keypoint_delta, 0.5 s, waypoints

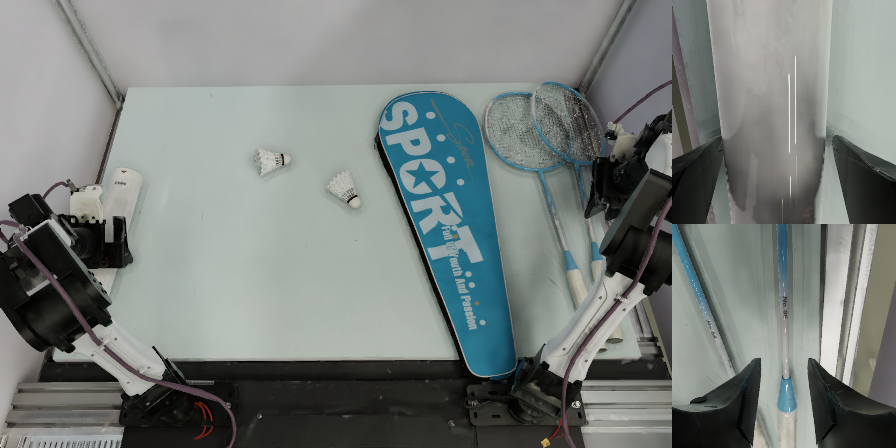R 514 894 550, -7 96 28, 99 10 -9, 37. L -491 927 478, 4 84 55, 100 -2 -5, 85. Camera 947, -2 86 51, 100 2 0

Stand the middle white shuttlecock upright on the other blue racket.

R500536500504499499495499499 L514431484505501497496498504
